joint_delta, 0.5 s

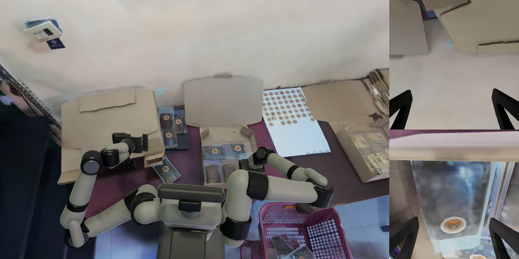R joints -40 81 -64 -121 -77 -42 -45, 307 -294 74, 13 -15 -98, -8 98 -16, 78. L joints 52 72 127 -141 6 -66 -67, 281 252 415, 79 -3 -61, 0 100 -4, 89. Camera -181 -17 1263, 51 3 -86, 7 -100 1

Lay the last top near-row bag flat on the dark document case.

R517504495501466522521501 L500500500500500500500501
